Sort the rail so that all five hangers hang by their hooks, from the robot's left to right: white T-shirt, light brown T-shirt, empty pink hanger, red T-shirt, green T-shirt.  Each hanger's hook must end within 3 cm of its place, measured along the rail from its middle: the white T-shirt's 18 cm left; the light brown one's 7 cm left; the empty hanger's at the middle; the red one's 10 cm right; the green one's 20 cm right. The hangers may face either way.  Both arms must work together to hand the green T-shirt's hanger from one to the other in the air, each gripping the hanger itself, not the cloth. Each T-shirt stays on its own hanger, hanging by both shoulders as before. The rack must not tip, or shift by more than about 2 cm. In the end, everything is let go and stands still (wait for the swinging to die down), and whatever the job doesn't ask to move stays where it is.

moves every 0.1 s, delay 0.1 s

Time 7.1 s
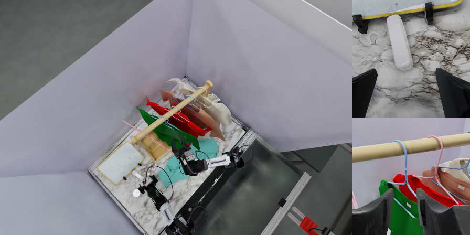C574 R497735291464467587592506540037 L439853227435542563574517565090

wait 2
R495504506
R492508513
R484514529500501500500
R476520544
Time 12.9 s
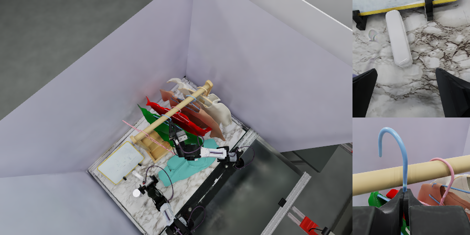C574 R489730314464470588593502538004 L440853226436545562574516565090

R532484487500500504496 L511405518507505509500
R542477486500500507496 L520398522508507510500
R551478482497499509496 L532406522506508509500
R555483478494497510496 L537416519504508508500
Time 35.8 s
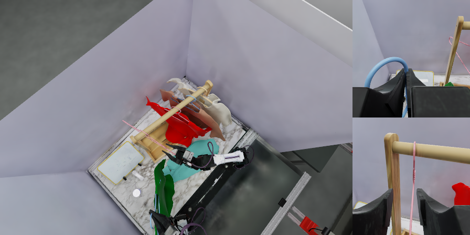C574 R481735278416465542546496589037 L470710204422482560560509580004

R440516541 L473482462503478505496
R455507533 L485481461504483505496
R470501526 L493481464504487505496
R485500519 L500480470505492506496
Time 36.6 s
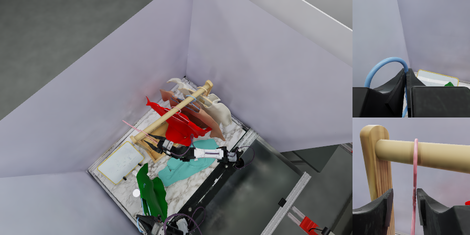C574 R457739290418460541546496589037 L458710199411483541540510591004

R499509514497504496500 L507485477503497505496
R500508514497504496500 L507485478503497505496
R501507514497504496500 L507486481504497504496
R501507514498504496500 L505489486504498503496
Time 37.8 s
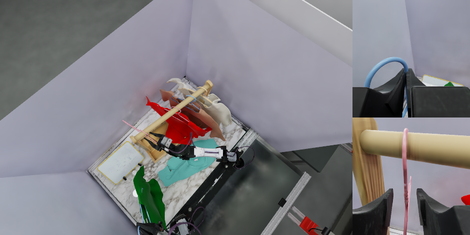C574 R457742293417465544548496588037 L459705193410477537536509593004

R500498499 L500502502
R500498499
hold
L502499499
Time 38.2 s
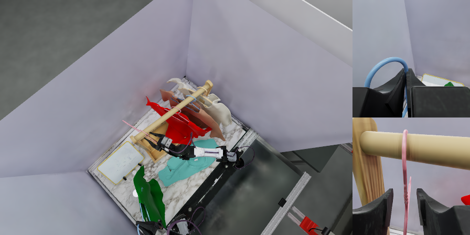C574 R457741294417465544548497588037 L459706194410478537536510593004

L501499498
L501499498
L501499498
L502499499
L502499499
L502499499
L501499499
L501499498
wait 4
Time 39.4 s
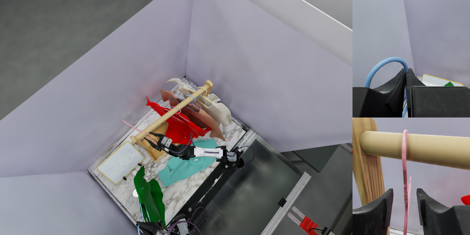C574 R457741294417465544548497588037 L459706193410478538537510593004

hold
R500500500500500500474
R499500501500500500474
R499500502500500500470
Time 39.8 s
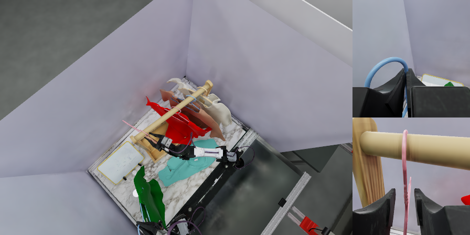C574 R457741294417465544548497588021 L459706193410478538537510593004

R499500502500500500488
R500501502500500499495
hold
R501500501
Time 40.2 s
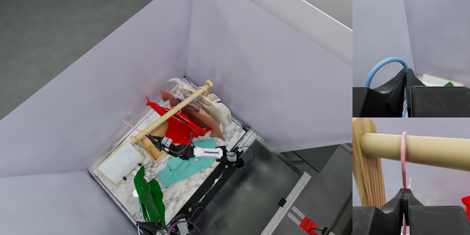C574 R457741294418464544548497588004 L459706193410478538537510593004

R501498501
R501496501
R501494501
R500497501
hold
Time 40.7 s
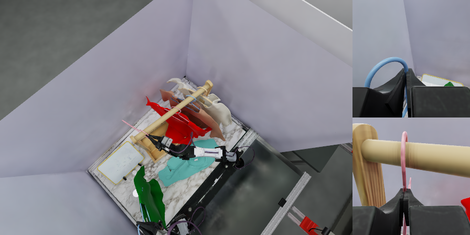C574 R457739294418463544548498588004 L459706193410478538537510593004

R499505501
R499505501
R499504501
R499504501
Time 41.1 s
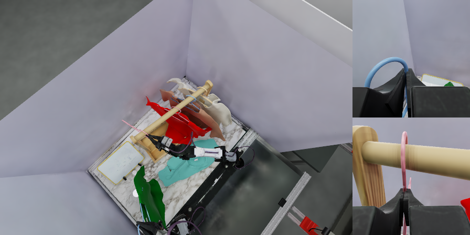C574 R457739294418464544548497588004 L459706193410478538537510593004

R500502501
hold
hold
hold
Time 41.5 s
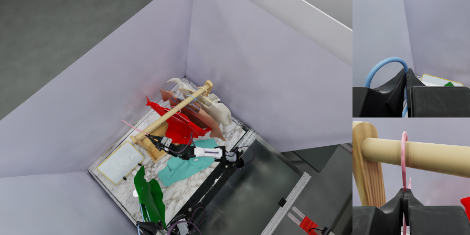C574 R457740294417465544548496588004 L459706193410478538537510593004

hold
R502500502
R504499503
R509498505
R516494508501499502497
R527494516
R536492524500499502497
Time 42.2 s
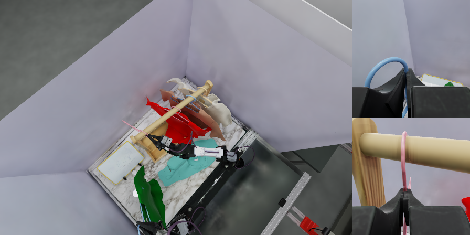C574 R457741294416465542546496589004 L459706193410478538537510593004

R545492531
R550492535499499502497
R551491535
R551492536499498503497
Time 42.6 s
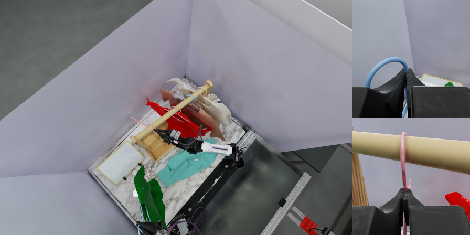C574 R469741304416465541545495589004 L459706193410478538537510593004

R549493533499497503497
R548494531499496502497
R542495526499497502497
R536496522499497502497
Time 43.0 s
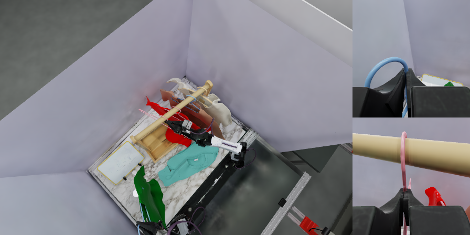C574 R484740316415465540544496590004 L459706193410478538537510593004

R525500513499497502497
R518501508500497502497
R511500503
R508499502
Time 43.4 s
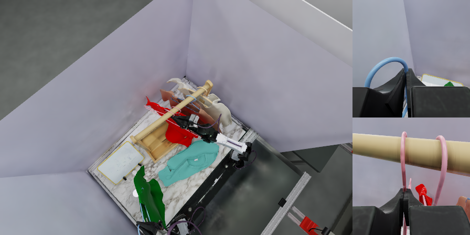C574 R491740321415464538541497591004 L459706193410478538537510593004

R506499500
R506498500
R506498500
R506499501
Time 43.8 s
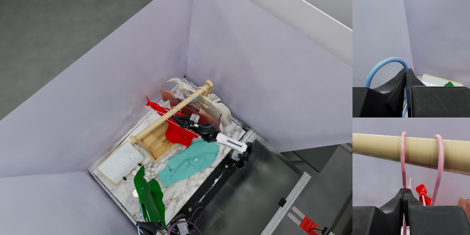C574 R491741322414463537540497591004 L459706193410478538537510593004

R505498501
R504498501
R503498500
R502497500
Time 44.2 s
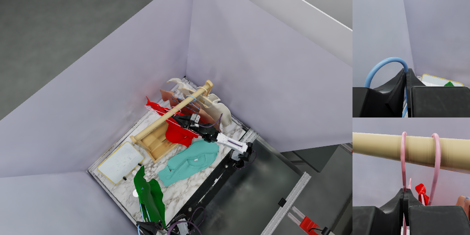C574 R492741322415463537541497591004 L459706193410478538537510593004

R502498500
R501497500
R501497500
R501498499
R501498499
R501498499
R500498499
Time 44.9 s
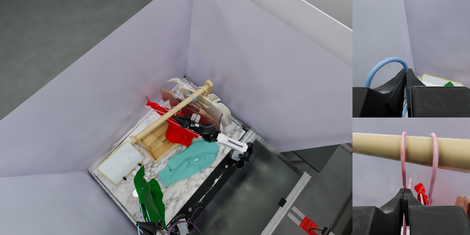C574 R493741322415464538541498591004 L459706193410478538537510593004

R500498499
R500498499
R500498499
R500498499
R500498499
R500498499
R500498499
R500498499
R501498499500500500518
R501498498500500500518
R508497495500500500520
R515497492500500500505
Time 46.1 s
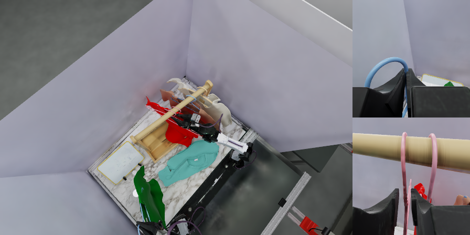C574 R493740322415463538542498591021 L459706193410478538537510593004

R534491485500501500512
R548490479499503499510
R561486483497513501511
R567483491495523502500
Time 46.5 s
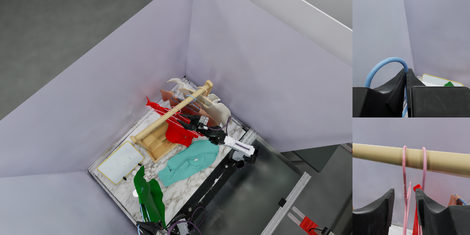C574 R505734317417460539543499590034 L459706193410478538537510593004

R560498505491533502500
R549517520487541499500
R530544542483543494500
R517558556481543492500
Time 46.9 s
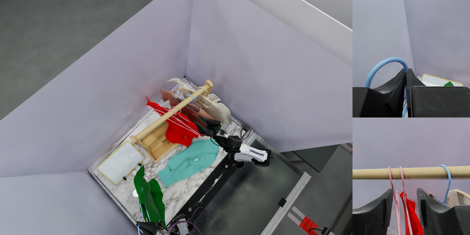C574 R528723314435454560564511577038 L459706193410478538537510593004

R497558569486532492500
R479553575491521493500
R470544568495511493500
R466533553496503495500
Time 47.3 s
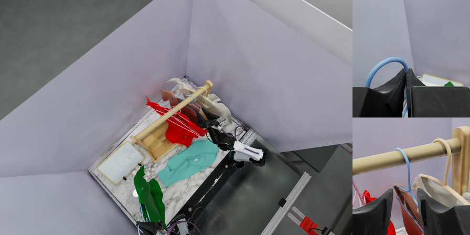C574 R531735333457466584585516550038 L459706193410478538537510593004

R470517530498497498500
R477503519500496500500
R483502512501496500500
R483506511500496499500
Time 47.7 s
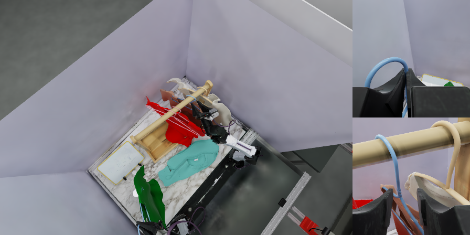C574 R526740344459468586587515547038 L459706193410478538537510593004

R483511509499497497500
R483512507499497497500
R484511506499498497500
R485512506499498497500
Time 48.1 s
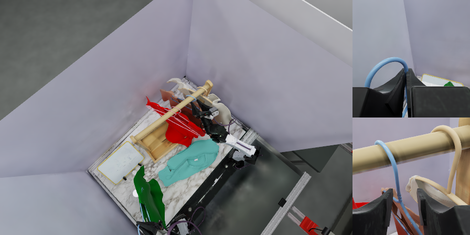C574 R526739345459467585586516548038 L459706193410478538537510593004

R485512506499498497500
R485512506499498497500
R487511505499498497500
R492507503
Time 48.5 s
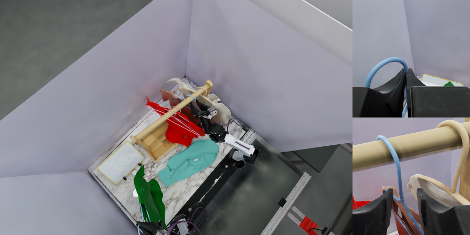C574 R523741345457469585586515549038 L459706193410478538537510593004

hold
R502497500
R502498500
R502499500
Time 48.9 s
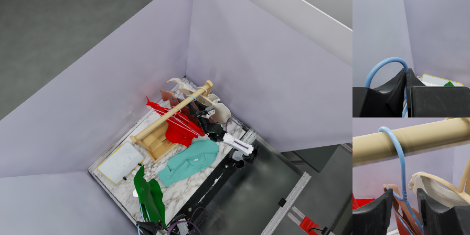C574 R521742346456469584585514550038 L459706193410478538537510593004

hold
hold
R500500500500500500473
R499500501500500500473
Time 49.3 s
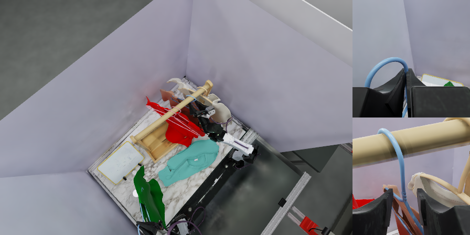C574 R522742346456469584586514550034 L459706193410478538537510593004

R499499501500500500470
R498499501500500500488
R499500501500500500495
hold
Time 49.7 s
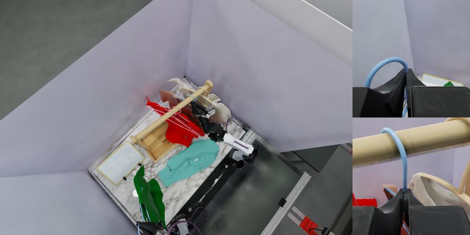C574 R521742346455469584585514550004 L459706193410478538537510593004

R500494501
R501487500
R503479498
R506473497
